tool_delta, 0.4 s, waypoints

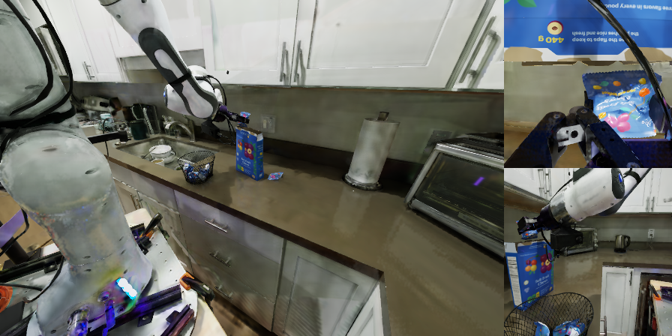R -38 158 826, 74 34 58, -61 -1 79, 55. Camera 448, 1 45 89, 100 -1 0

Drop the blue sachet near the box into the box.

R483497506502496499484
